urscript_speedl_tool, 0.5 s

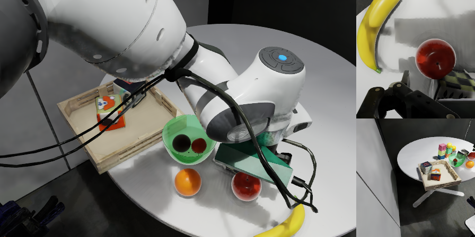R 171 630 427, 4 100 9, -89 0 46, 88. Camera 746, 0 73 69, 100 0 0

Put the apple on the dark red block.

speedl(in_tool([-0.014, 0.001, 0.106, 0.00, 0.00, 0.00]), a=5)
rq_move(0)
